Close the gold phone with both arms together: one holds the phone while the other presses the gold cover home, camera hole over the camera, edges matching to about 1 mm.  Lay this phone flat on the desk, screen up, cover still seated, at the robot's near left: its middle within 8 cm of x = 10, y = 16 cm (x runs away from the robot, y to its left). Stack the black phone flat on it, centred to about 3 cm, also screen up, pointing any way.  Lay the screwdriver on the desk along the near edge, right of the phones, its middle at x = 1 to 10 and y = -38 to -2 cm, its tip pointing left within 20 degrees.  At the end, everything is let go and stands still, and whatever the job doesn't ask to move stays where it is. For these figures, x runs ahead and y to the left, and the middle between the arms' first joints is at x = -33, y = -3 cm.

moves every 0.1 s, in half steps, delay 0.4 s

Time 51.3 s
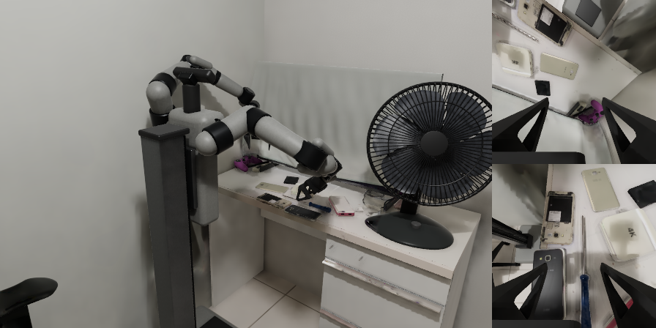C520 R561667603452578540564500576088e549588509 L516630654501600504401500516089e443535630

R487500501504502505500 L512522497498478501500
R485500500505502507500 L514528497497474499500
R489500500 L509520496497484499500
R489500500 L510520498497484499500
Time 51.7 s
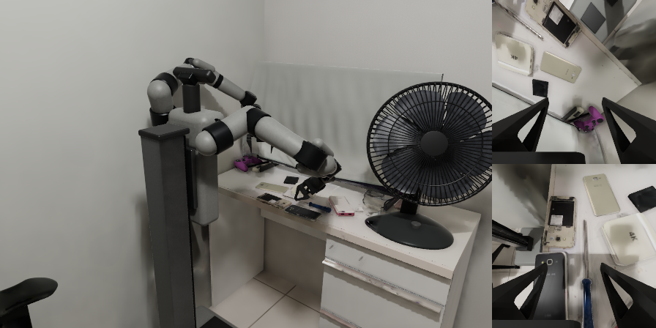C520 R559666603451576542564500577088e549588509 L518634654501600500400501503089e445538631

R486498502504502505500 L514524498497478499500
R484500502505502507500 L516530496497474499500
R489502500 L513520495499484498500
R489502500 L512518497499484498500
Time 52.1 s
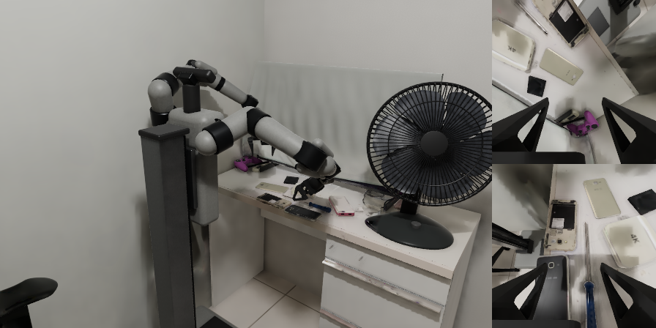C520 R558666603449574543565500576088e549588508 L520638654500600499401500489089e447540632

R486500502504502505500 L513522501498478496500
R481502501505502507500 L515530500497474497500
R487504499 L510522498497482499500
R487502501 L512520497499484498500
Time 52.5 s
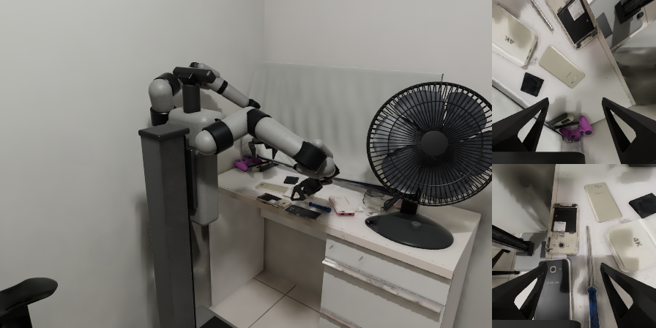C520 R555666604448572545565500576088e548589508 L522643653501600498403500474089e450543633

R486500503504502505500 L513522501499478498500
R484502502505502507500 L513530499497474499500
R487504499504502505500 L510522498497482499500
R487504501 L510522498499484498500
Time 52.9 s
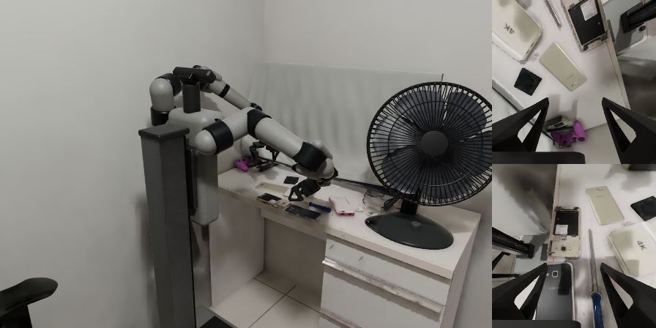C520 R553667604446571546565500576088e548589508 L523647653502600497407500462089e452546634

R486502502504502505500 L513524501498478496500
R484504502504502505500 L513530501498474496500
R487504501502502506500 L508522499497484499500
R486504502504502505500 L510520498497484499500
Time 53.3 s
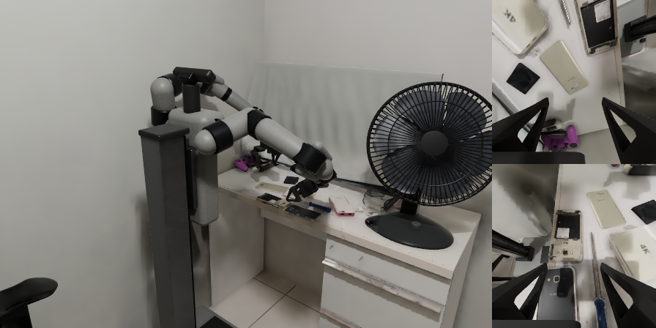C520 R551668604445568548565500576088e548590507 L525652653502600497414500448089e454550635

R484502504504502505500 L513524499499478498500
R482504503504502505500 L511530500499474498500
R486502503504502505500 L507524495498482501500
R488500503504502505500 L510518498499486498500
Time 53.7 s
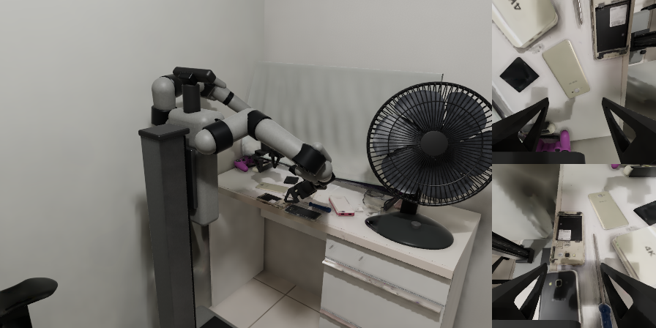C520 R549668604444567549566500575088e548590507 L526656654504600496421501438089e456553636

R488502503504502505500 L511518500499486498500
R488502503 L509522496500484500500
R488502503 L507522497500486500500
R489500505504502505500 L509518494499488498500
